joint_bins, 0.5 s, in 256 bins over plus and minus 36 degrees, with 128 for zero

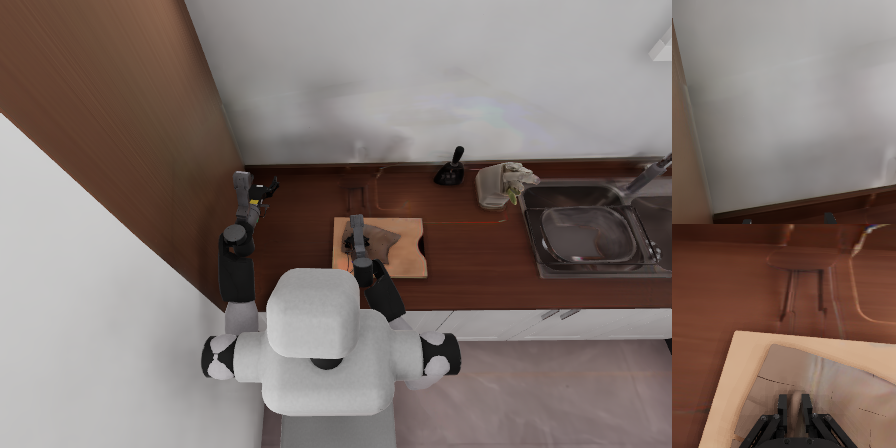R joints -2 4 -25 -103 22 44 -31, 491 -81 39, 79 6 -62, 6 -100 -1, 13. L joints -11 9 -1 -117 -8 50 -6, 574 222 291, 96 -13 -23, -13 -99 -2, 70. Camera -136 -35 1255, 49 2 -87, -1 -100 -2

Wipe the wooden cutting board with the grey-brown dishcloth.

129 132 124 129 133 124 123 0 128 128 128 128 128 128 128 255
